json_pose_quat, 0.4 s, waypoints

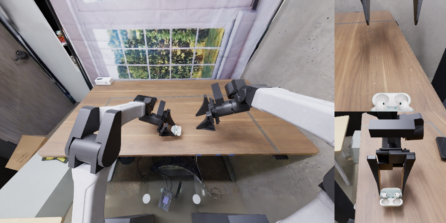R 392 -112 154, 15 86 -49, 99 -17 0, 74. L 413 2 52, -16 -93 -32, -99 17 -1, 58. Camera 87 37 547, 69 -1 -72, -2 -100 -1
{"right": {"position": [0.392, -0.112, 0.154], "rotation": [0.327, -0.659, -0.556, -0.387], "gripper": 0.074}, "left": {"position": [0.413, 0.002, 0.052], "rotation": [0.445, 0.521, -0.622, 0.377], "gripper": 0.058}}

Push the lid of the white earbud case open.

{"right": {"position": [0.390, -0.121, 0.147], "rotation": [0.332, -0.661, -0.555, -0.381]}, "left": {"position": [0.410, 0.003, 0.023], "rotation": [0.449, 0.527, -0.620, 0.369], "gripper": 0.017}}
